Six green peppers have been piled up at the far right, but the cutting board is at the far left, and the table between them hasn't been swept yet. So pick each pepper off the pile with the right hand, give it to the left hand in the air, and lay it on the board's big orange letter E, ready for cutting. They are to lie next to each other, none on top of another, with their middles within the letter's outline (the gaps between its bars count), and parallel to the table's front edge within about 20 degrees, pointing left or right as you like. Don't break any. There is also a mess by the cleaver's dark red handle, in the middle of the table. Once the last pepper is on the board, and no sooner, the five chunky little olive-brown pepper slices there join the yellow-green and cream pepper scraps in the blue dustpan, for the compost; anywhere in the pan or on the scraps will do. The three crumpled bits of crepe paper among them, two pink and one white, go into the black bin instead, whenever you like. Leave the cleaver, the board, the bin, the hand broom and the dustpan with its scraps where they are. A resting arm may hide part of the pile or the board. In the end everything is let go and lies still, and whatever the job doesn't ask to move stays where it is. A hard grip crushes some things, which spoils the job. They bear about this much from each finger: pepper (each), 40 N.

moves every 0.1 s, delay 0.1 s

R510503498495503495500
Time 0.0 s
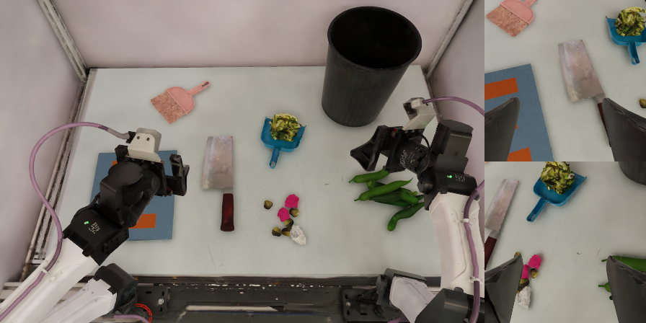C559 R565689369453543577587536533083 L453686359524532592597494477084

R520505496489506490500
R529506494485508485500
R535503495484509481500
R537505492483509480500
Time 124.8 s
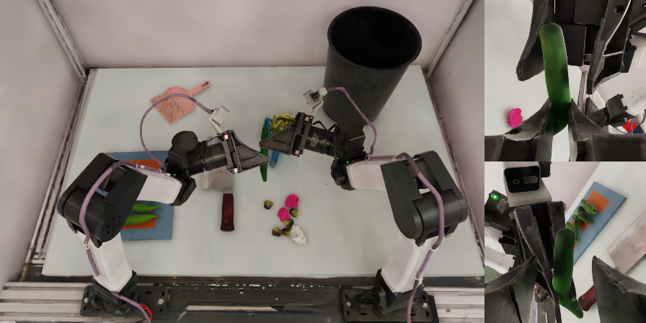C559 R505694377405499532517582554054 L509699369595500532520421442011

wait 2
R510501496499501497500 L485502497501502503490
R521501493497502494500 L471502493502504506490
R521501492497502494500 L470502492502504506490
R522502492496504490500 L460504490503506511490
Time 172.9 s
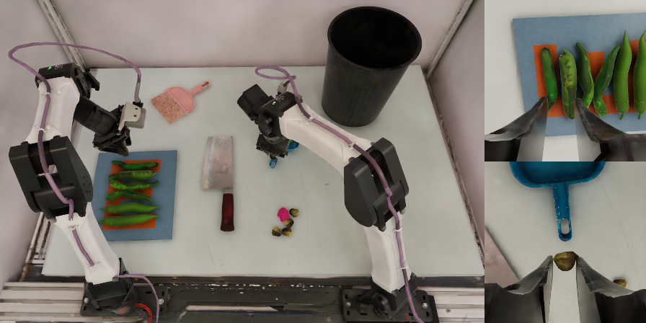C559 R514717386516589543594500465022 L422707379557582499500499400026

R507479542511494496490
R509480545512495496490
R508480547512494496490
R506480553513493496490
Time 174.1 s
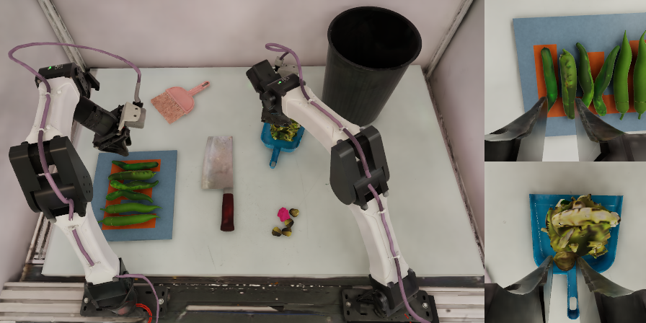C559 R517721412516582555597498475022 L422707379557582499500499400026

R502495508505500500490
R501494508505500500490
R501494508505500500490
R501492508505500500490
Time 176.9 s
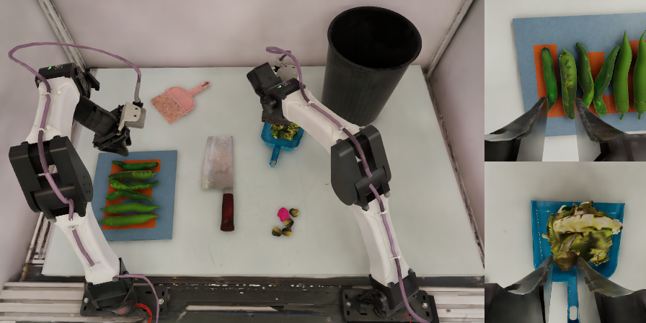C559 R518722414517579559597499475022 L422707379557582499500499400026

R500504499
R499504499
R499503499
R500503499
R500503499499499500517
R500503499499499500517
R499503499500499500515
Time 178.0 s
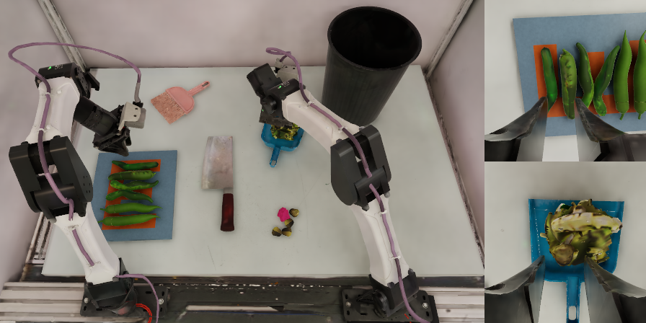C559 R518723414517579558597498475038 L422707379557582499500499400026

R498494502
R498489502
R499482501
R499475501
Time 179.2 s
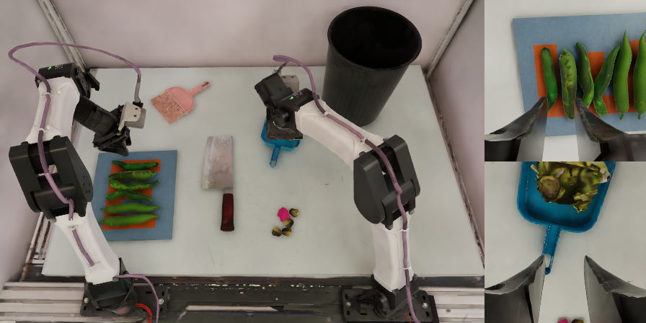C559 R520716395506584554600493500038 L422707379557582499500499400026

R486503455494468498500
R486504455494468498500
R486504454494468498500
R486506453493468498500
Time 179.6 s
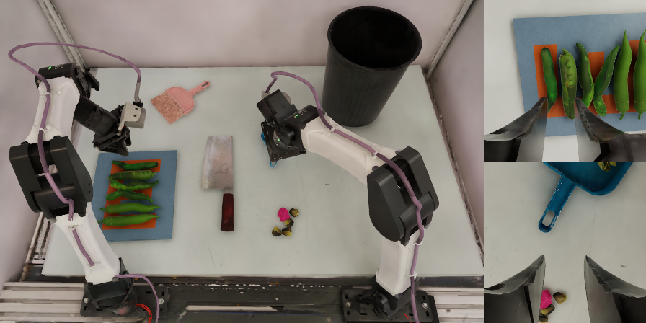C559 R519718380493588547595491531038 L422707379557582499500499400026

R488508452492469498500
R489509452492469498500
R490510451492469497500
R490511450492468497500
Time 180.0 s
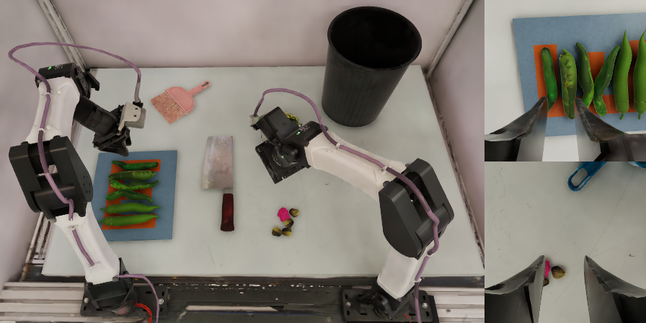C559 R517720366484591538582491556038 L422707379557582499500499400026

R490512450492468497500
R492514449491469497500
R494511462493477497500
R495512465493479497500
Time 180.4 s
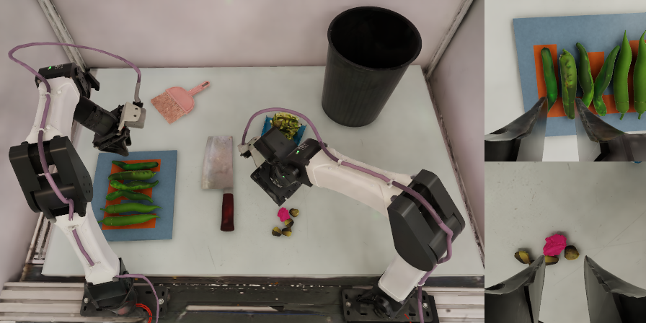C559 R516723353478594528564493576038 L422707379557582499500499400026

R496511469493480497500
R498513467492481497500
R498510472493484498500
R499511476494486498500
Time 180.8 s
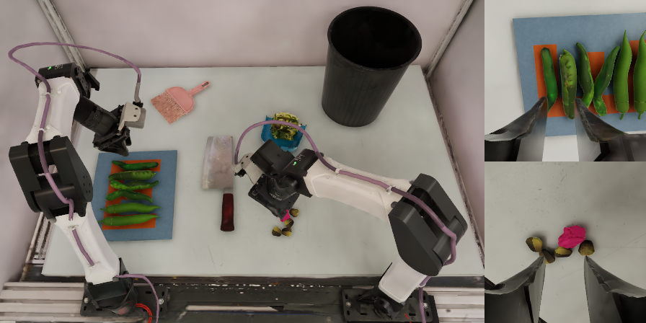C559 R515725347476595522553494584038 L422707379557582499500499400026

R499511479494487498500
R499512481494488498500
R497512482495489498500
R497512484495490498500
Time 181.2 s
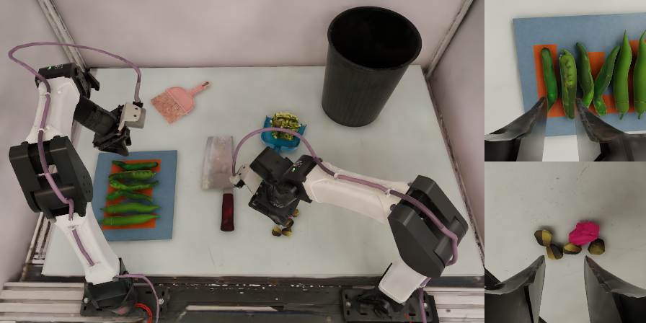C559 R515728343476596516544496590038 L422707379557582499500499400026

R497513484495490498500
R496513485495490499500
R497513486495491499500
R497511487495493499500
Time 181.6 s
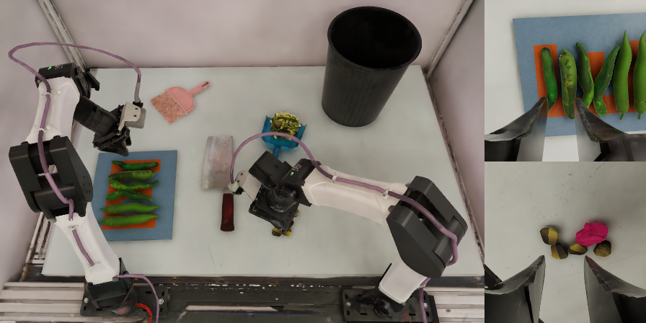C559 R515729341476596514539496592038 L422707379557582499500499400026

R497509489496494499500
R496508491496496499500
R497508491496496499500
R497508491496497499500
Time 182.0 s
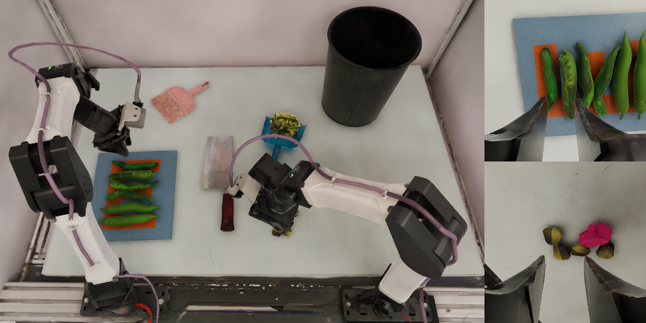C559 R515730340475596513536497593038 L422707379557582499500499400026

R497508491496497499500
R498508492496497499500
R499507494497498498500
R501506497497499498500
R501502499
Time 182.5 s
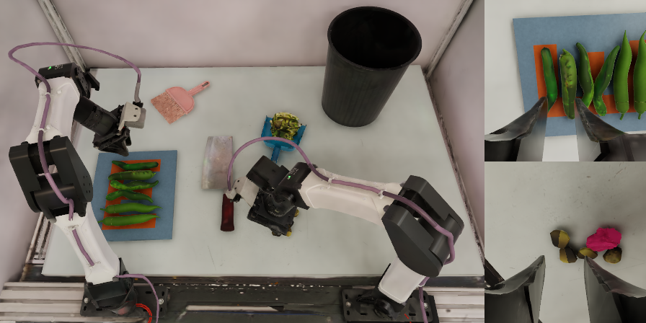C559 R514731338476596510534499594038 L422707379557582499500499400026

hold
R501498501
R501498501
R501498501
R501498501
R501498501
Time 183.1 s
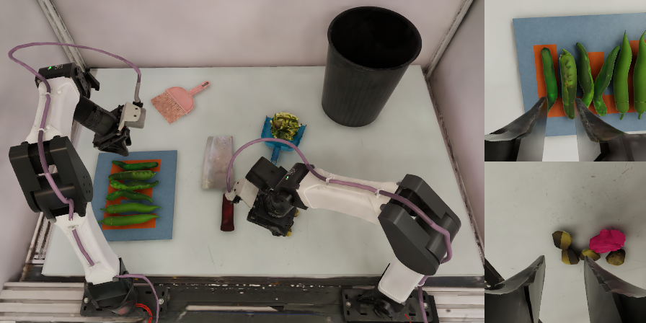C559 R514732338476597508533500594038 L422707379557582499500499400026

R500498501
R499498502
R499498502
R499498502
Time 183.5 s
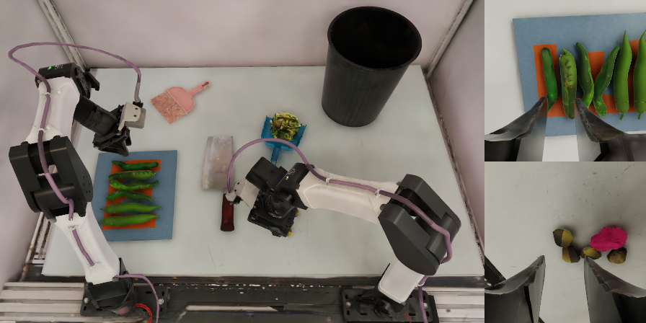C559 R515732338477597508533500594038 L422707379557582499500499400026

R499498502
hold
hold
hold
hold
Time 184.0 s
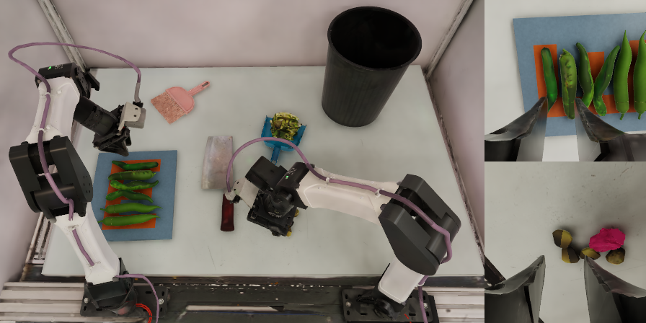C559 R514732338476597508533500594038 L422707379557582499500499400026

hold
R499506499501494501500
R498512499501488501500
R498513498501488501500
R499517498500490501500
R501520496499492500500
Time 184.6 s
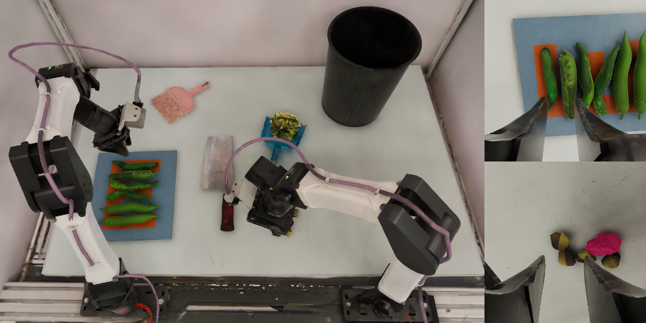C559 R514732339475596508527499596038 L422707379557582499500499400026

R501521496499493500500
R500520496499494500500
R500519496499495500500
R500518496499495500500
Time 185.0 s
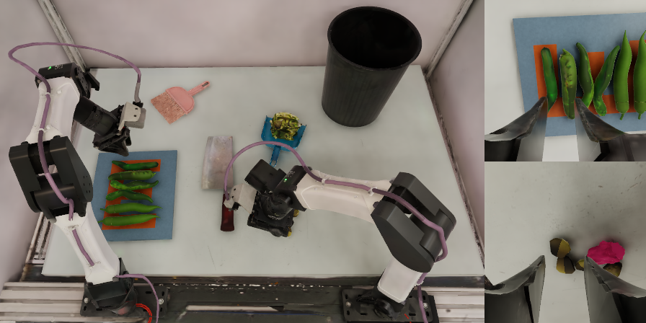C559 R514736339475597507522499598038 L422707379557582499500499400026

R500517495499495500500
R501514495499496500500
R501512495499497501500
R501510495
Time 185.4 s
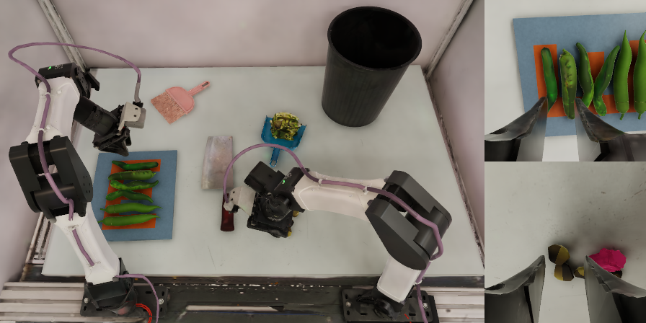C559 R513738339475597506519498598038 L422707379557582499500499400026

R501509494
R501508495
R501508495
R501507495
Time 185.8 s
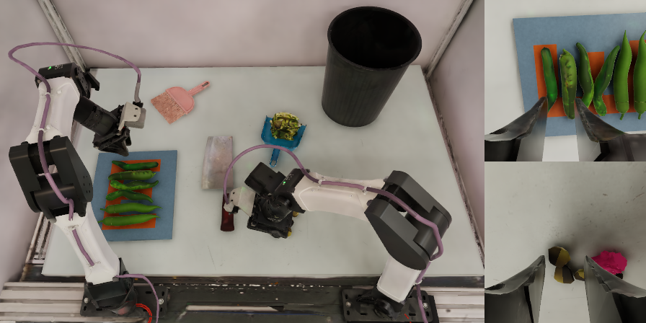C559 R514739338474596506518499598038 L422707379557582499500499400026

R501505497
R500503498
hold
hold
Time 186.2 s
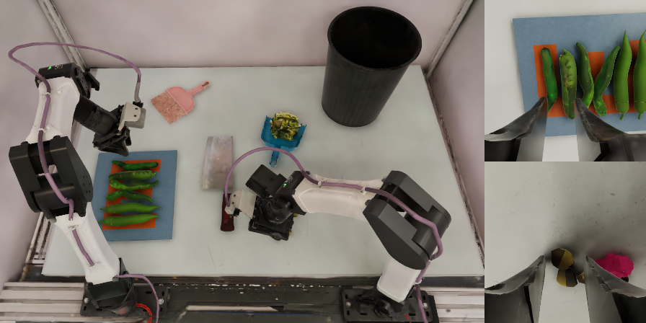C559 R514740338474596505517500598038 L422707379557582499500499400026

hold
hold
R500500499500500499493
R500500499500500499493
R500500500500500499486
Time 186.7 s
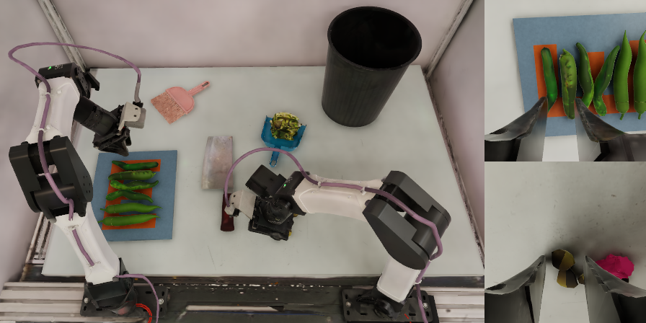C559 R514740338474596505517500599034 L422707379557582499500499400026

R501500500500500499486
R501500500500501499486
R501500499499501500487
R501500499499501500487
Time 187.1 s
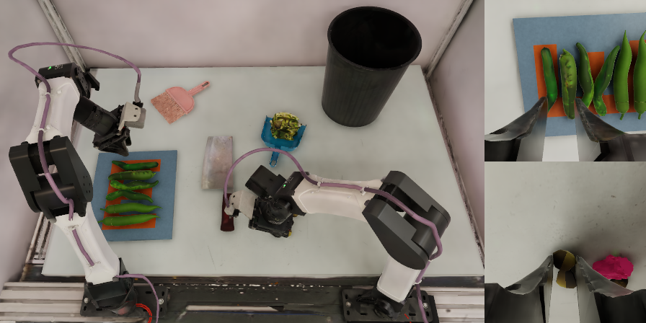C559 R514740338474596505517499599021 L422707379557582499500499400026

R501500499499500500493
R501500499499500500493
R501500499499500500493
hold
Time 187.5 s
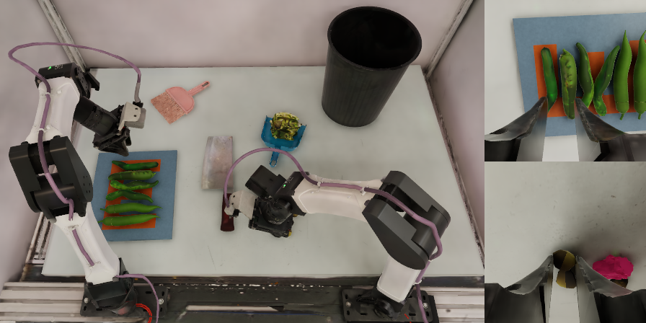C559 R514740338474596505517499599021 L422707379557582499500499400026

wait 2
R501486501500503500490
R501471504500506500490
R502461510502513501490
R499452520506520504490
R500450528509526506490
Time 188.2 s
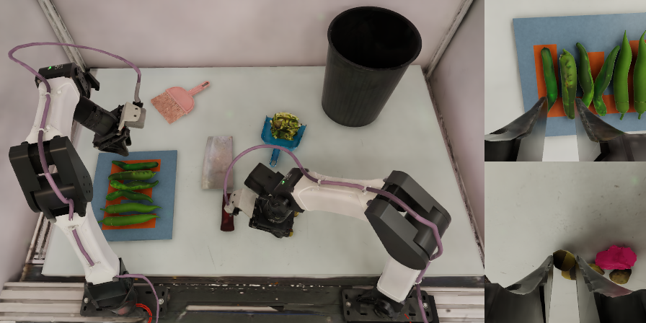C559 R514737337476597503521502598021 L422707379557582499500499400026

R504453535509529505490
R506459540510531504490
R507463543510531503490
R508466544510531503490
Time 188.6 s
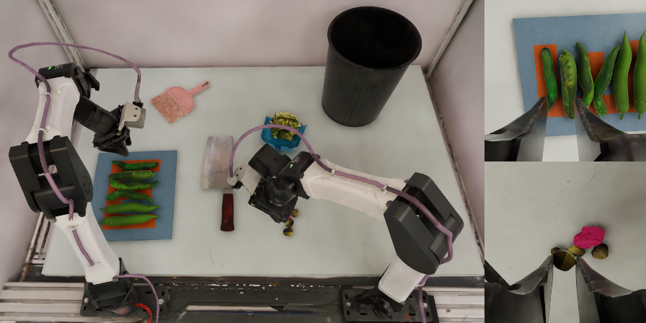C559 R514726345474596514546499589021 L422707379557582499500499400026

R509468546510531503490
R509472549511532503490
R509477549510532502490
R510482549510532502490
